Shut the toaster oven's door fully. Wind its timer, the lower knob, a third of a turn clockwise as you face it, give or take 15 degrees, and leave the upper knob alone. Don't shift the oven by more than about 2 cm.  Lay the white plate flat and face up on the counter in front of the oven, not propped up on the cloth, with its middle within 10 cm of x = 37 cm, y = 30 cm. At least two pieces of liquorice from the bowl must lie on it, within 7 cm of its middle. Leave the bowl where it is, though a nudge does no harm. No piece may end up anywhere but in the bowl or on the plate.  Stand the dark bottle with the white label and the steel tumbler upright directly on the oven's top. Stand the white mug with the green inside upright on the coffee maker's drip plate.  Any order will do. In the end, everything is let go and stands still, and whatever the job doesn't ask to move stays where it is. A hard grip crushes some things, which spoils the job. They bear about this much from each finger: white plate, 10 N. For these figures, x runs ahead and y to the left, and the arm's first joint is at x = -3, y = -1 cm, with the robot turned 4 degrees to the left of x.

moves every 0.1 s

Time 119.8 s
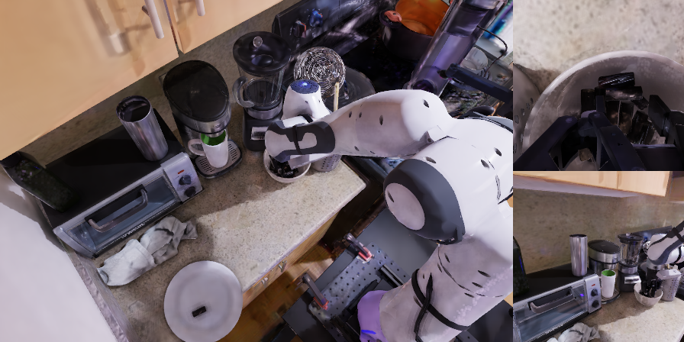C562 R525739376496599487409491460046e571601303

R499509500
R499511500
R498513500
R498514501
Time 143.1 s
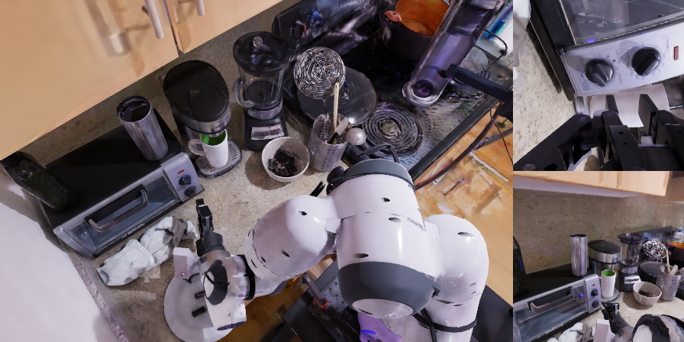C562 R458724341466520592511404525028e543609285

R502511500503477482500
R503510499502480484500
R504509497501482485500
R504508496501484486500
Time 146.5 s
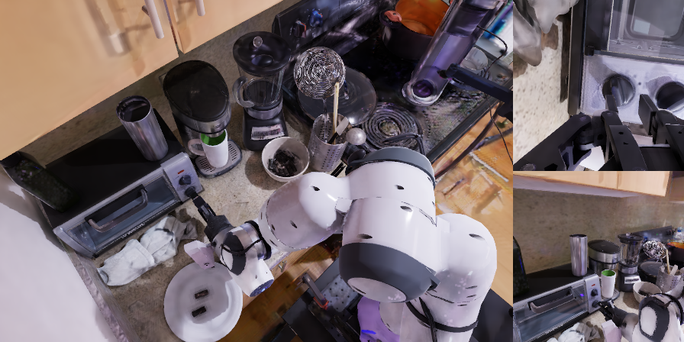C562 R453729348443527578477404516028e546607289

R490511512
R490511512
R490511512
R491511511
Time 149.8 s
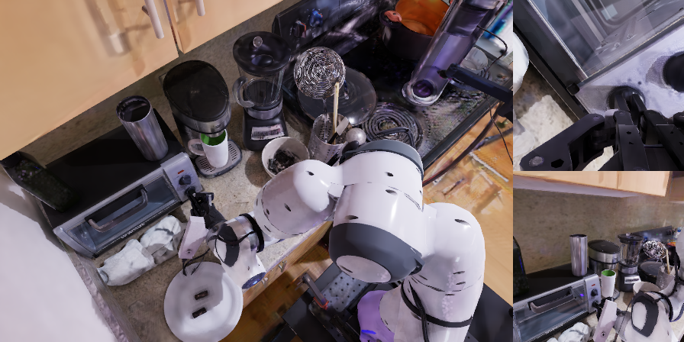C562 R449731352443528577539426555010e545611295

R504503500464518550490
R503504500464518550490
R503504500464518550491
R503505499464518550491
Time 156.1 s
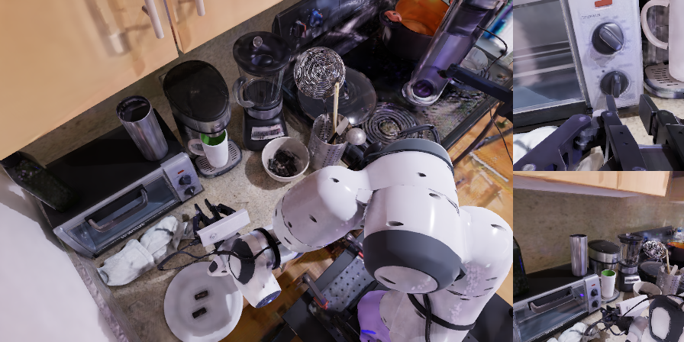C562 R459726341444528578583518553028e553604291

R498500500
R498500500
hold
hold
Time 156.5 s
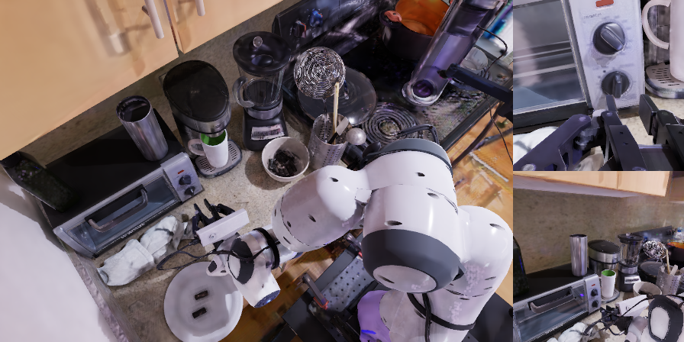C562 R458726341444528578583518553028e552604291

hold
hold
hold
hold
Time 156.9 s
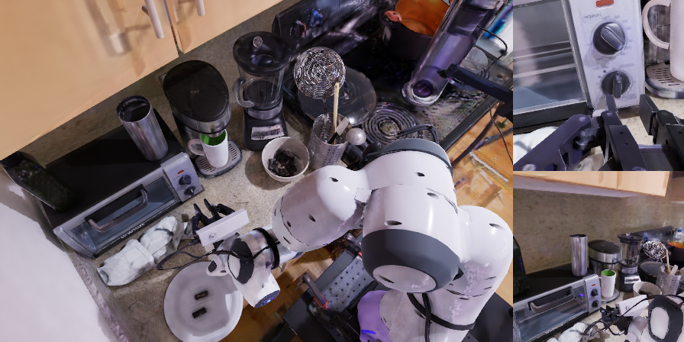C562 R458726341444528578583518553028e552604291

hold
hold
hold
hold
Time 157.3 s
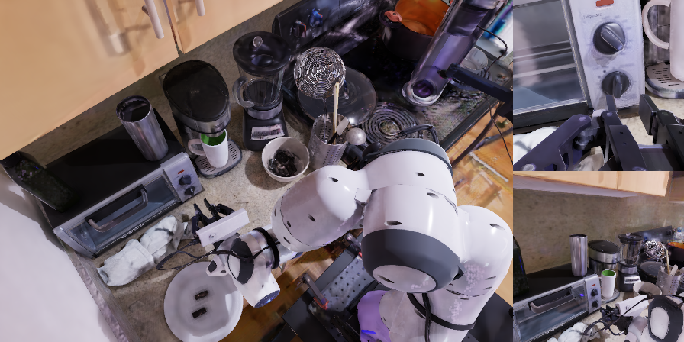C562 R458726341444528578583518553028e552604291

hold
hold
hold
hold
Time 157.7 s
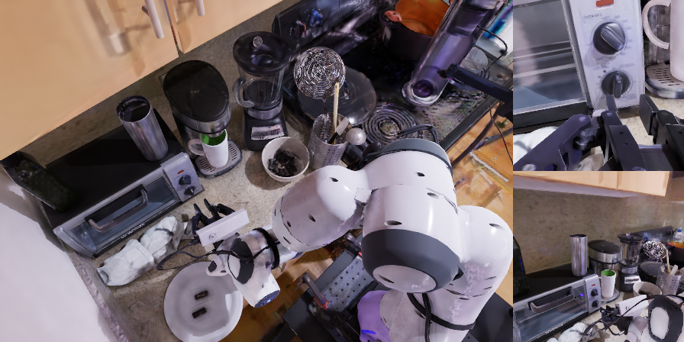C562 R458726341444528578583518553028e552604291

done
